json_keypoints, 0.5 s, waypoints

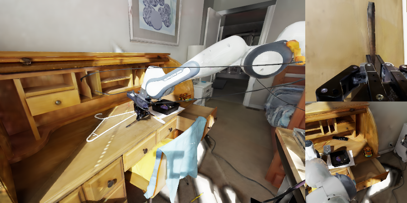R 863 90 22, 32 11 -94, 94 -13 30, 9. Camera 387 637 404, 52 -78 -35, -84 -55 -2
{"arm": {"points": [824.8, 77.2, 134.8, 849.5, 92.3, 17.5, 876.5, 88.6, 26.2]}}

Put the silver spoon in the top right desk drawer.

{"arm": {"points": [808.2, 49.0, 233.7, 837.4, 63.7, 117.9, 856.3, 61.2, 124.0]}}
